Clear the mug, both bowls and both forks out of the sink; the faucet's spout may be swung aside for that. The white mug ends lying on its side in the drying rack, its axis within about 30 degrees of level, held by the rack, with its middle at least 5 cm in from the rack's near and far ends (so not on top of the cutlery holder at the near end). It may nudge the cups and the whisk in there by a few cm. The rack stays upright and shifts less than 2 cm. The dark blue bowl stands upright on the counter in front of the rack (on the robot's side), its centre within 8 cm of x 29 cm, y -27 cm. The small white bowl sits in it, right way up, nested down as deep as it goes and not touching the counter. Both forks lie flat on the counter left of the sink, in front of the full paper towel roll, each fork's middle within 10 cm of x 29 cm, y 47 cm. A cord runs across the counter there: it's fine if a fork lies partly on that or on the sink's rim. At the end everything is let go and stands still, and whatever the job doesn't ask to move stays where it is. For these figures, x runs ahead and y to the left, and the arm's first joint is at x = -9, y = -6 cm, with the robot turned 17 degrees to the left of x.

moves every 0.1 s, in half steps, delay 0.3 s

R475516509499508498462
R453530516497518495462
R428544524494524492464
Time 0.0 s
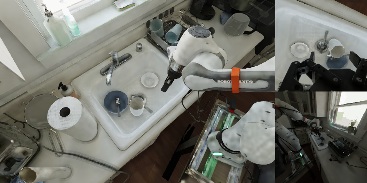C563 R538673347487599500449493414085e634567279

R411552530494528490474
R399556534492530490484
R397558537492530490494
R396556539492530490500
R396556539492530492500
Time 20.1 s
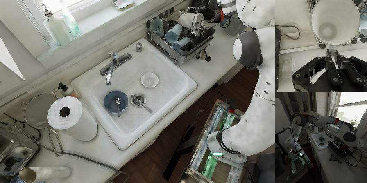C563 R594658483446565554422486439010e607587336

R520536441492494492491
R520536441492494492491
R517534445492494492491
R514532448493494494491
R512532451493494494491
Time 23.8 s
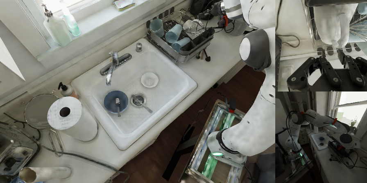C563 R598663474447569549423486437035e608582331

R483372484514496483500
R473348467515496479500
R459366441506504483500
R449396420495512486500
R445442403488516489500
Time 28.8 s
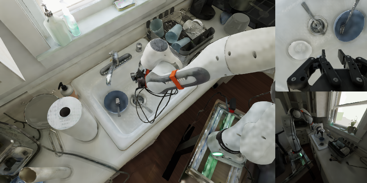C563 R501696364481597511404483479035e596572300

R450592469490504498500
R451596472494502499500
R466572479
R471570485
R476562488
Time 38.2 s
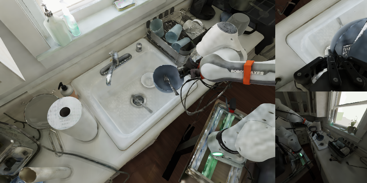C563 R563677364482598506403483483003e641569271

R599500515
R599502517
R596504521
R595506525
R591506532
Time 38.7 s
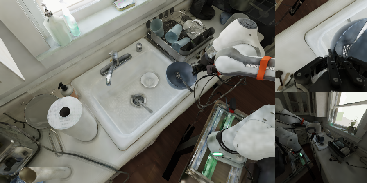C563 R581676369482598507403483483003e646572265

R590504538
R588504546
R588508552495498497497
R587510558495498497497
R586514562493498496497
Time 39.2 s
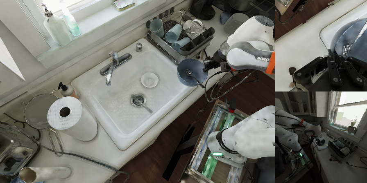C563 R599677376480598508403482483004e647572265

R586516564493498496497
R583518565493498496497
R576532561493500496497
R566544559494500499497
R548560548
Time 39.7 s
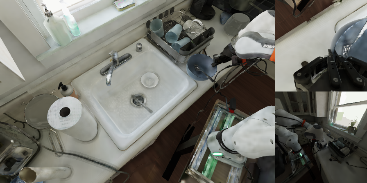C563 R615678386481598508403482482004e644570272

R534568539
R522566530
R511548521
R506540518
R503532513
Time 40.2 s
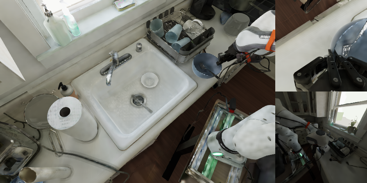C563 R624687393481598506403482482004e640568283

R502530511
R502528509
R502528507
R501528506
R501528504
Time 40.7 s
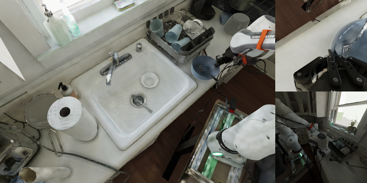C563 R625692395482598506403483482004e636567289

R501528504
R500522502
R500516502
R500510500
R500508500
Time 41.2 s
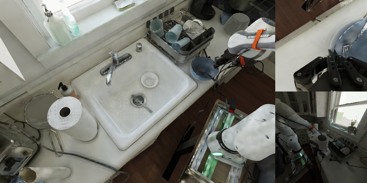C563 R625696395482598506403483482004e634567292

R500506500
R500506500
R498506500
R498504500
R498504500
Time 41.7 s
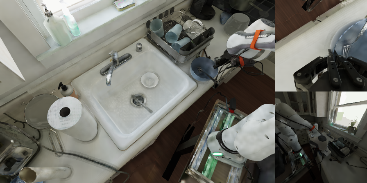C563 R625697395482598505403483482003e633567294

hold
hold
hold
hold
hold
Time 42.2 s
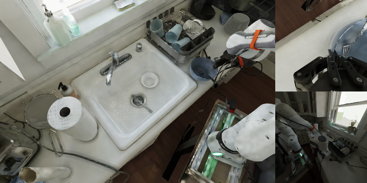C563 R625698395481598505403483483003e633567294

R500498500500500500530
R500498500500500500530
R500498500500500500527
R500498500500500500518
R500498500500500500508
hold
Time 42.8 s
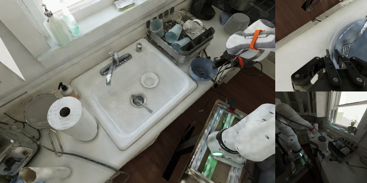C563 R625698395482598505403483483024e633567294

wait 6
R507454496490496491500
R514410491478494482500
R495400478469492474500
R472406471468494472500
R454444462472496473500
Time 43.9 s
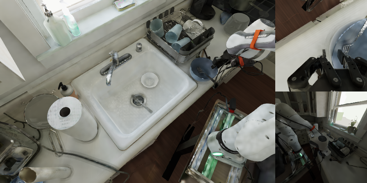C563 R625696395483598503403484481032e633567293

R448476461475498476500
R455498465478498478500
R475504476483500484500
R484506482487500485500
R489504487489502485500
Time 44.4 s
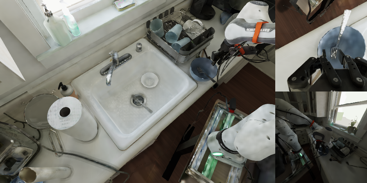C563 R616683389495599486403492477032e633567290

R487502487489502485500
R486502488489500485500
R488502489489500485500
R490502491491500486500
R490502491491502486500
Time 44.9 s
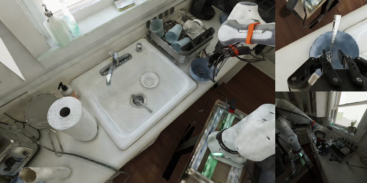C563 R611683386499598482403494476032e631567292

R492502492491502486500
R495500495493502488500
R501500496493502488500
R504500499494502490500
R506500499494502490500
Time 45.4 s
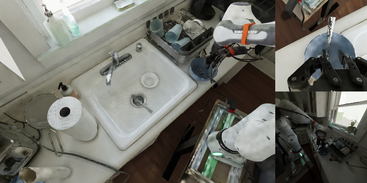C563 R608684384502598479403496476032e630567293

R506500499496502491500
R506500499496502491500
R504500501496502493500
R502500500498500493500
hold
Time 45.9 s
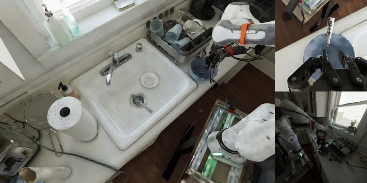C563 R608684384503597477403498476032e629567294

hold
hold
hold
hold
hold
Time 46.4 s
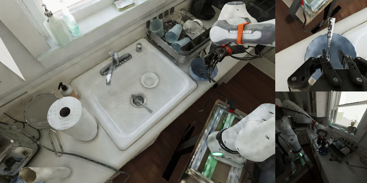C563 R609684384507597476403501476032e627567295

R503522495500502502500
R504540491500504502500
R507554489
R504550493
R503550495503506503500
R501546496503506505500
R499542496503506505500
R499540496503506505500
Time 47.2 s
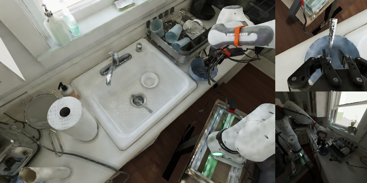C563 R610688383508596475403502477032e626567296

R497536495502506507500
R497534497502506507500
R499534498504506507500
R499534498504506507500
R499528498504504507500
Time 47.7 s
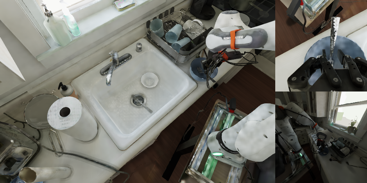C563 R610693382509596475403503478032e624567298

R497522497502504507500
R496516499502504507500
R496514501502504507500
R496514501502502507500
R498514501502502507500
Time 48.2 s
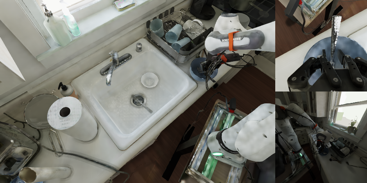C563 R610696382509596475402503479032e623567299

R500512500503502505500
R500508498
R500504498
hold
hold
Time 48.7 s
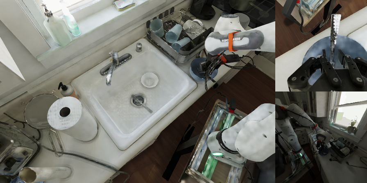C563 R610698382506597476402502481032e623567300

hold
hold
R498498500500500500468
R498498500500500500468
R498498500500500500471
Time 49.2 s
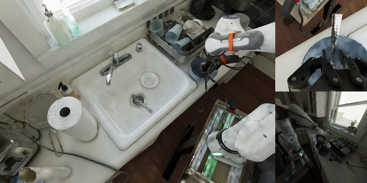C563 R610698382506597476402501480032e623567300

R498498500500500500481
R498498500500500500490
R498498500500500500490
R498498500500500500490
hold
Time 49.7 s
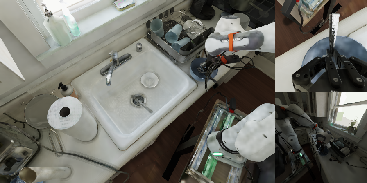C563 R610698382506597476402501480011e624567299

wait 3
R500452500503494503490
R500406500505486505490
R500362498507480506490
R501332496508478508490
R485336484510476509490
R470350472510474509490
R452398460509474504490
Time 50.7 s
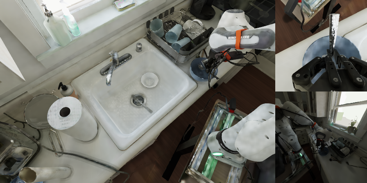C563 R608685382504598479404498474011e630567292

R439438453508476502490
R432478451506480499490
R428504448504482499490
R425516445504486499490
R422520448506488501490
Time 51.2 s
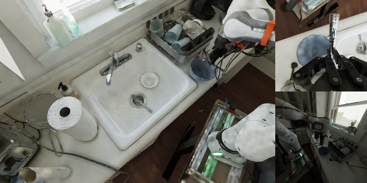C563 R598664377499599486409493459011e641568279

R417520449508490502490
R415518451507492504490
R413518450507492504490
R413518450507492506490
R413518450507490506490
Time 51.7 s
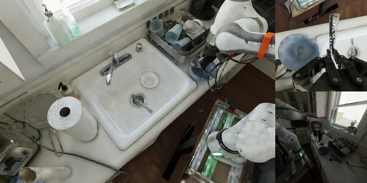C563 R584667367499599489414494450011e644569276

R416518449507490506490
R416518449507490506490
R416518449507490506490
R416518447505490503490
R416518445505490503490
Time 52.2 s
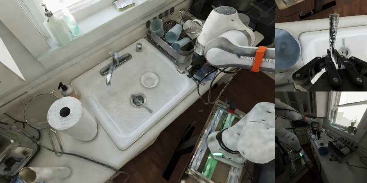C563 R569669359497600492418493443011e644570275

R416518445505490503490
R416520447507490504490
R418522447505490503490
R418524447505490503490
R416526445505490503490
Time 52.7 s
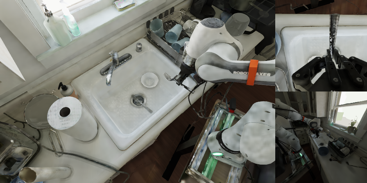C563 R552671348493600496425492435011e644569276

R416526445505490503490
R417528443505490503490
R417528443505490503490
R419528442503490503490
R419528442503492503490
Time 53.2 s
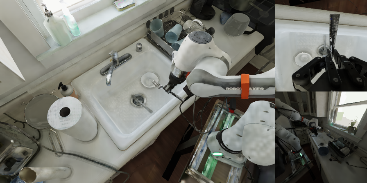C563 R539673338490599499431492428011e641568278

R418528439503492503490
R418526439505490503490
R416526439506490501490
R414524438504490501490
R412524438504490501490
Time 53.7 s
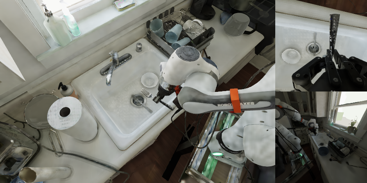C563 R526677326486599501437492423011e635567280

R410524437503490503490
R411524435503492503490
R411526433503492503490
R413526432503492503490
R413526432504490501490
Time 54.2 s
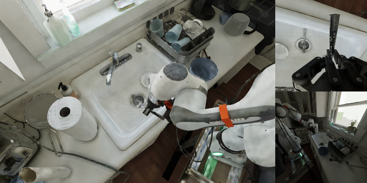C563 R513680314483598504444493417011e627566281

R413528432504490501490
R413528434506490501490
R413528434506488501490
R413530434507488504490
R413530432505488503490
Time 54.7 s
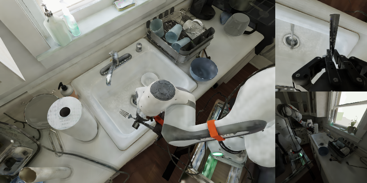C563 R499682300479598504451494413011e617566282

R411530432505488503490
R412530430505488503490
R412530430505488503490
R412532428505490503490
R410532427505490503490
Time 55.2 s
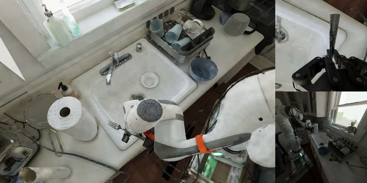C563 R486685287475597506460495409011e606567283

R410534427505488503490
R410536427505488503490
R411546432505488503490
R413556434507488504490
R422570446505492503490
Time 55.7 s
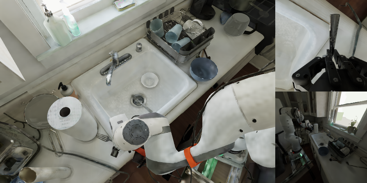C563 R474688274472596507468498405011e594571283

R434574458
R443572472
R456554485
R463548491
R468542495
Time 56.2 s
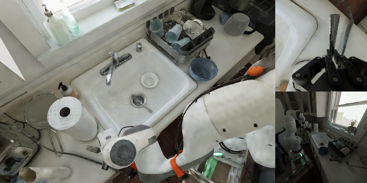C563 R465696265470595508473500404011e583575282

R474540496
R477538494
R479536495
R479536495
R479536495
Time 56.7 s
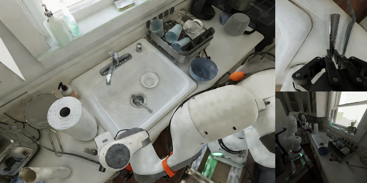C563 R461703263470595508473500404011e576580282

R478536497
R480530497
R484524498
R486518499
R486516499
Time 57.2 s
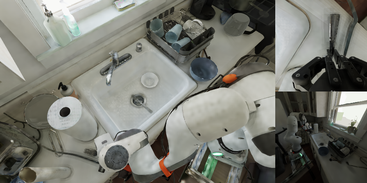C563 R460706263470595508473499404011e573581282

R486514499
R488516499
R490516498
R492512498
R494506499
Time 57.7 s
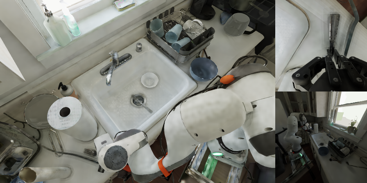C563 R459707263470595508473500404011e572582282

hold
hold
hold
R504498501
R504498501
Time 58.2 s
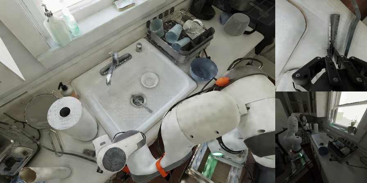C563 R457709262469595509473500404011e571583281

R504498501
R504498501
R504498501
R504498501
R504498501
R504498501500500500517
R504498501500500500517
R504498501500500500517
R504498501500500500508
R504498501
R504498501
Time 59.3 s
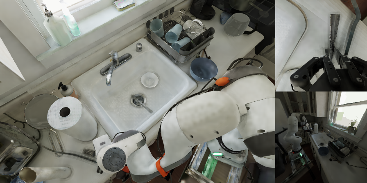C563 R457709262469595509473500404024e570583281

R504498501
R504498501
R504500501
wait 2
R503454505499504498500
R502408507497510495500
R513388532498514493500
R523386551496514493500
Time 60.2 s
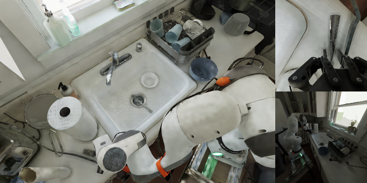C563 R458708263469595509473500404028e573582282

R530424571496512493500
R540464582496510493500
R546498585496508493500
R546514583496506493500
R544516581496506493500
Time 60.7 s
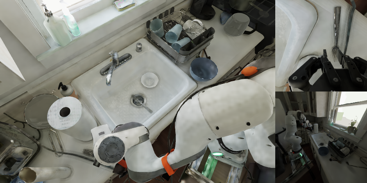C563 R460690273472595511462500407028e581576283

R538512581495506495500
R536510583495506497500
R534508582494506499500
R534508582494504499500
R534510582494504499500
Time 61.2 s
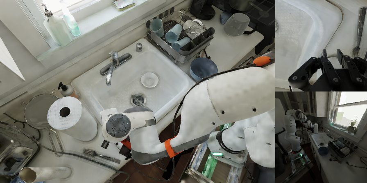C563 R467693288477596512457501410028e586574286

R534512580494504499500
R534514580496504499500
R534516580496504501500
R535518578496506501500
R537522577494506501500
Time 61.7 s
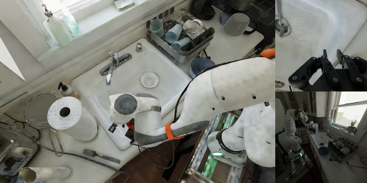C563 R475695307480597512451501413028e589573290

R537524577494506499500
R540528575496506499500
R540532573496506499500
R541536569496506501500
R541542567496506501500
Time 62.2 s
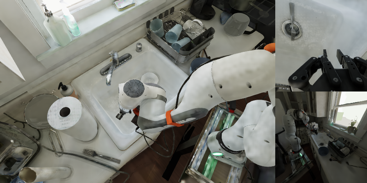C563 R484699323483598512446501416028e591572293

R540548565496508499500
R540554563496508499500
R539562559494508499500
R540566557494508499500
R540572555496506499500
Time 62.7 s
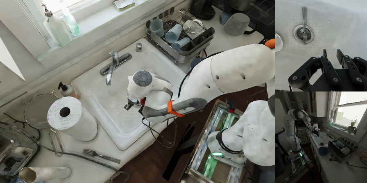C563 R494706336485598512440501420028e591573296

R538574554496506501500
R537578552496506501500
R533582551496506499500
R527588550498506500500
R522592546498506500500
